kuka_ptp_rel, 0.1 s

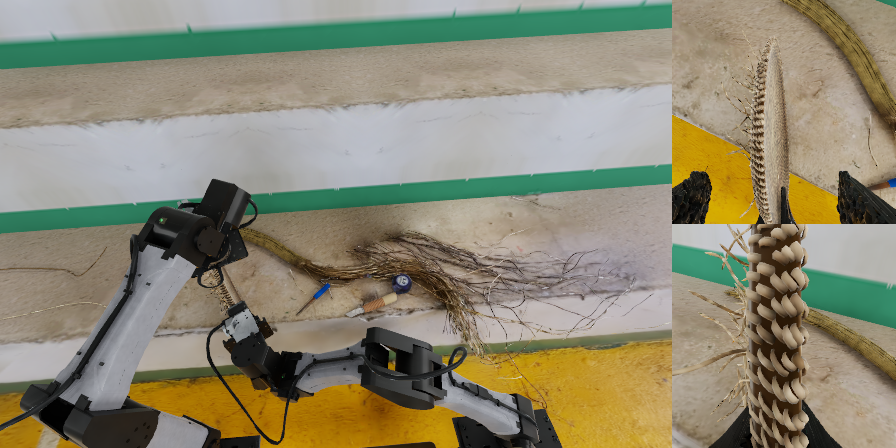R joints 75 144 101 36 48 2, 283 265 127, 89 44 -9, 45 -89 7, 18. L joints -24 85 102 -82 -29 -42, 317 268 314, 54 29 -79, 42 -91 -5, 64. Camera -112 31 846, 67 -3 -74, -7 -100 -3

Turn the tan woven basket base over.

R: PTP_REL {A1 -0.02, A2 -0.08, A3 0.17, A4 -0.43, A5 0.16, A6 0.21}
R: GRIP(0.0)
L: PTP_REL {A1 -0.02, A2 -0.01, A3 0.13, A4 -0.12, A5 -0.01, A6 -0.02}
L: GRIP(64.0)
